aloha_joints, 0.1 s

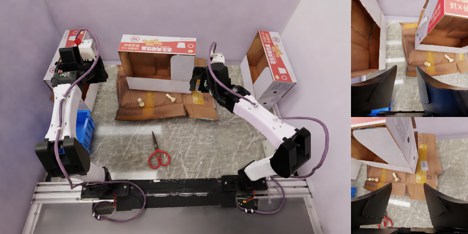R joints 31 82 71 -19 17 23, 384 -117 259, 88 17 -45, 9 -98 -20, 83. L joints 6 85 85 -38 14 0, 411 312 279, 80 -15 -58, -8 -99 14, 51. Camera -191 45 943, 50 -6 -86, -5 -100 4
[0.105, 1.478, 1.483, -0.658, 0.243, 0.004, 0.61, 0.547, 1.431, 1.241, -0.337, 0.301, 0.397, 1.00]

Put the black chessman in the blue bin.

[0.184, 1.515, 1.609, -0.710, 0.180, 0.005, 0.60, 0.547, 1.431, 1.241, -0.337, 0.301, 0.397, 1.00]
